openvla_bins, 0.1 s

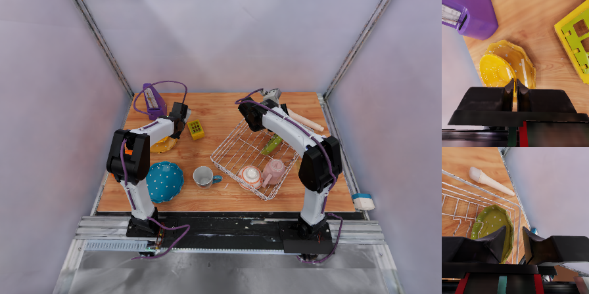R 274 -94 808, 77 -24 58, 60 -1 -80, 42. L -254 -67 975, -33 -7 94, 84 44 32, 5. Camera 855, -2 -51 -86

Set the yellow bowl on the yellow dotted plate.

129 128 127 129 128 128 118 128 128 128 128 128 128 0
